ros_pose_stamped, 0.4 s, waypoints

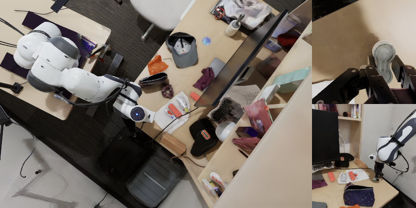R 564 -85 49, -3 1 -100, -82 57 3, 30. Camera 660 -52 1360, -3 5 -100, 90 44 0
pose: {position: {x: 0.5638, y: -0.0847, z: 0.0485}, orientation: {x: 0.463, y: -0.886, z: -0.010, w: 0.013}}
gripper: {position: 0.0297}

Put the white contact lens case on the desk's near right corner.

pose: {position: {x: 0.4900, y: -0.0924, z: 0.0438}, orientation: {x: 0.725, y: -0.688, z: -0.002, w: 0.003}}
gripper: {position: 0.0004}
